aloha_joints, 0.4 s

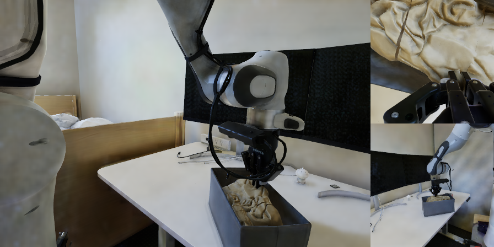R joints -6 6 -19 -133 4 140 6, 468 -222 134, 1 -1 -100, 54 84 0, 11. Camera -67 -336 403, 82 55 -19, 56 -83 3
[-0.104, 0.108, -0.340, -2.329, 0.066, 2.439, 0.102, 0.13]

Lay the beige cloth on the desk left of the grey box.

[-0.102, -0.013, -0.346, -2.292, 0.010, 2.282, 0.121, 0.00]
